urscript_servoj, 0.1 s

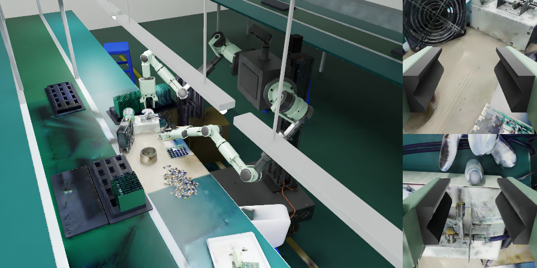R joints 145 -90 -43 -92 -38 133 53, 493 -470 128, 0 0 -100, -99 10 0, 37. L joints 54 96 -39 -92 -8 46 -24, 492 -108 144, 48 -77 -42, -85 -53 0, 44. Camera 867 1535 1282, -28 -78 -56, -94 34 0
servoj([2.5388, -1.5794, -0.7520, -1.5978, -0.6642, 2.3130, 0.9200]) # right
rq_move(130) # right
servoj([0.9382, 1.6728, -0.6889, -1.6122, -0.1427, 0.7980, -0.4153]) # left
rq_move(106) # left

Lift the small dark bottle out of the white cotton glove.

rq_move(123) # right
servoj([0.9410, 1.6780, -0.6865, -1.6097, -0.1349, 0.8015, -0.4170]) # left
rq_move(99) # left
